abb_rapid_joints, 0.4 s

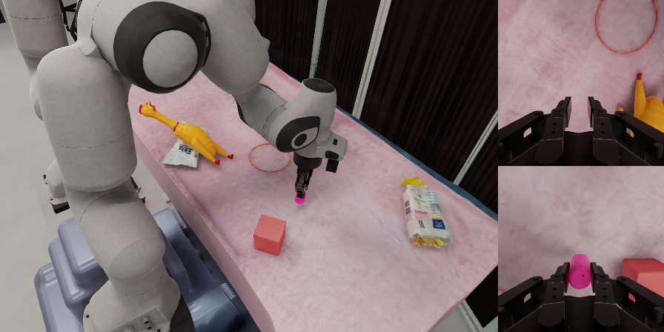R joints 4 7 -2 -142 0 148 10, 474 -228 110, -1 0 -100, -79 -61 1, 26. L joints -9 8 3 -127 -1 135 1, 538 195 178, -1 -1 -100, -77 -63 1, 22. Camera -1 -704 843, 38 60 -70, 84 -54 0
T_ROB_R: MoveAbsJ [4.3,6.6,-1.6,-141.9,0.2,148.0,10.2], vmax, fine, tool0;
T_ROB_R: g_MoveTo 25.5;
T_ROB_L: MoveAbsJ [-9.0,7.8,3.2,-127.4,-1.0,134.8,0.6], vmax, fine, tool0;
T_ROB_L: g_MoveTo 22.0;

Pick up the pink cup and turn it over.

T_ROB_R: MoveAbsJ [2.7,4.7,-0.3,-143.5,11.7,150.2,-2.9], vmax, fine, tool0;
T_ROB_R: g_MoveTo 0.0;
T_ROB_L: MoveAbsJ [-9.0,7.8,3.2,-127.3,-1.0,134.8,0.6], vmax, fine, tool0;
T_ROB_L: g_MoveTo 21.9;
